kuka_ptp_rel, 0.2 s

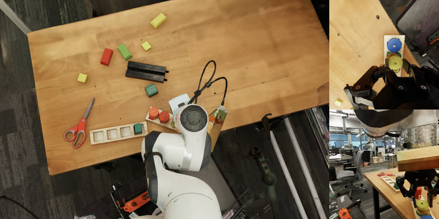R joints -28 -26 -10 -171 -7 154 -74, 284 -206 46, 12 -9 -99, -66 73 -15, 36. Camera 119 -40 1118, 23 -11 -97, -44 -90 0

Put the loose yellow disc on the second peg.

PTP_REL {A1 0.01, A2 0.10, A3 -0.01, A4 0.05, A5 0.02, A6 0.04, A7 -0.02}
GRIP(0.0)
